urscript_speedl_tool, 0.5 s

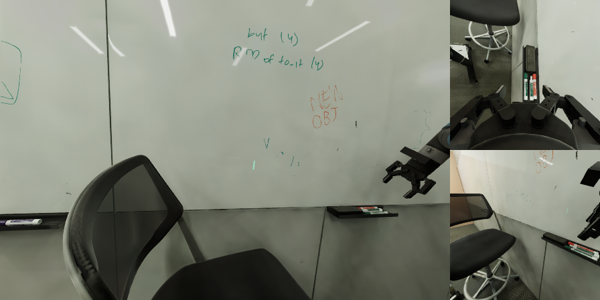R 712 235 706, -39 88 26, -15 -34 93, 85. Camera 399, 1 16 99, 100 -6 0

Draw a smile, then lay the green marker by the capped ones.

halt
